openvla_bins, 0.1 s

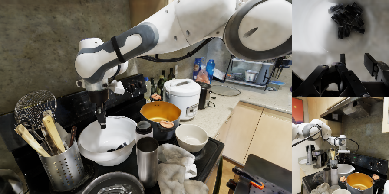R -187 118 624, 2 91 41, 26 39 -88, 34. Camera 542, -2 -91 -42

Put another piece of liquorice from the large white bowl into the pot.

127 139 131 128 127 128 109
